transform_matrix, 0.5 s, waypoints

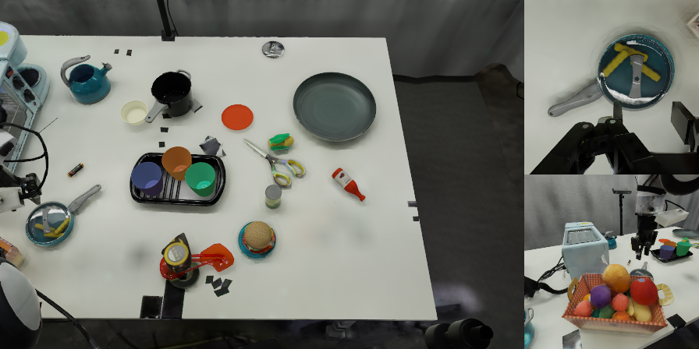R 631 170 140, 0 0 -100, 0 100 0, 50. Camera 135 -248 974, 43 -14 -89, -31 -95 0
matrix: -1.000 -0.003 0.000 0.631 -0.003 1.000 0.001 0.170 0.000 0.001 -1.000 0.140; gripper: 0.050

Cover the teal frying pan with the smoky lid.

done
